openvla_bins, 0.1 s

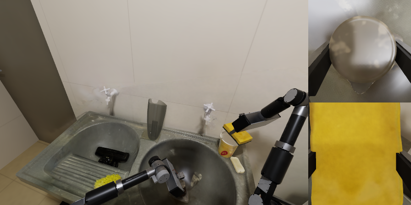R 402 138 703, -11 53 84, 96 -16 23, 61. L 138 436 777, 46 66 60, 27 54 -80, 49. Base. Camera 704, 0 -83 -56

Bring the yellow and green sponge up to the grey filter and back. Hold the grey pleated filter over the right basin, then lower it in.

128 129 130 128 128 128 180 128 129 129 128 128 128 118 128 128 128
